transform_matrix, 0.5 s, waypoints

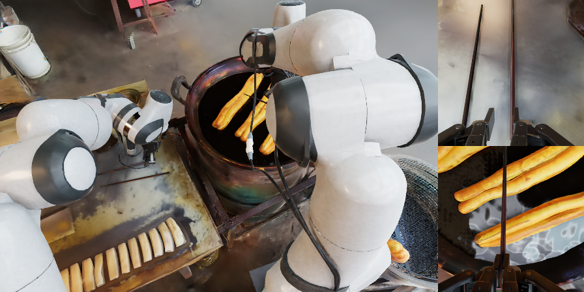R 532 -433 234, -15 -3 -99, 21 -98 0, 7. L 585 81 32, 0 35 -94, 100 -3 -1, 28. Camera -7 -26 965, 51 -17 -84, -32 -95 0
right matrix: 0.965 0.214 -0.150 0.532 0.212 -0.977 -0.031 -0.433 -0.153 -0.002 -0.988 0.234; gripper: 0.007
left matrix: 0.028 1.000 0.000 0.585 0.936 -0.027 0.350 0.081 0.350 -0.010 -0.937 0.032; gripper: 0.028

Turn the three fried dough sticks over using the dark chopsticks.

right matrix: 0.965 0.214 -0.149 0.532 0.212 -0.977 -0.031 -0.433 -0.152 -0.002 -0.988 0.234; gripper: 0.000
left matrix: 0.022 1.000 0.005 0.595 0.938 -0.023 0.346 0.076 0.346 -0.003 -0.938 0.014; gripper: 0.029
